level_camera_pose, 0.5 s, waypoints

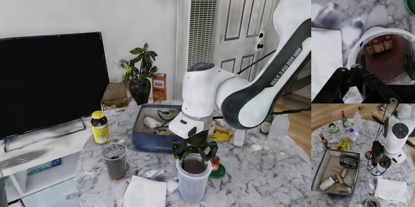R 115 471 466, 0 100 1, 100 0 -9, 61. Camera 595, -1 45 89, 100 2 0
R529618367500600501600500491061

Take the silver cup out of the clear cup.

R528623366500600500599500490061
